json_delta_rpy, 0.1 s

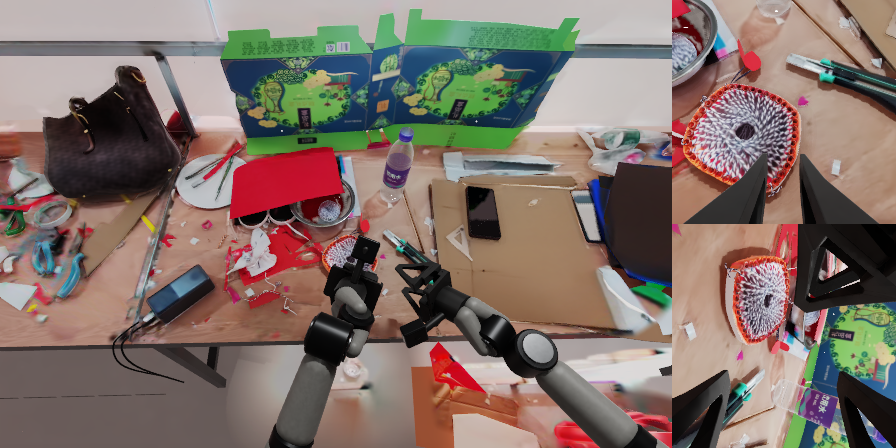R 537 -72 117, 65 62 -45, 32 31 89, 68. L 567 10 105, 72 -34 -61, -43 -90 -1, 20. Base. Camera 247 97 790, 54 -4 -84, -4 -100 3

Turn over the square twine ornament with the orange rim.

{"right": {"position": {"x": 5.8, "y": 1.0, "z": -5.0}, "rotation": {"roll": -0.2, "pitch": 0.2, "yaw": -0.5}}, "left": {"position": {"x": 14.2, "y": 10.6, "z": -10.5}, "rotation": {"roll": -0.9, "pitch": 1.1, "yaw": 0.2}, "grip": 0.03}}
